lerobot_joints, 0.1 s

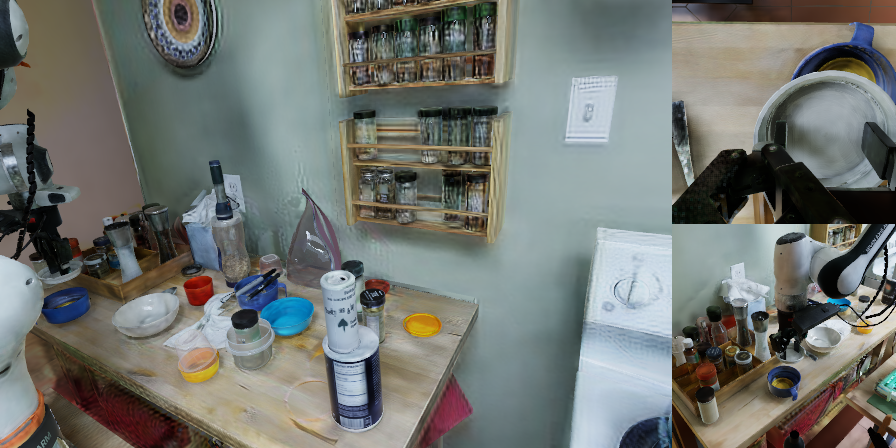R joints 20 12 39 -127 -12 137 66, 282 463 127, 0 0 -100, -1 100 0, 56. Camera -70 -600 526, 77 53 -36, 54 -84 -9
{"j1.pos": 19.7, "j2.pos": 12.3, "j3.pos": 39.1, "j4.pos": -127.2, "j5.pos": -11.7, "j6.pos": 136.7, "j7.pos": 65.7, "grip.pos": 63}

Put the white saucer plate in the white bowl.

{"j1.pos": 18.9, "j2.pos": 10.9, "j3.pos": 39.1, "j4.pos": -128.8, "j5.pos": -11.1, "j6.pos": 137.4, "j7.pos": 64.6, "grip.pos": 73}
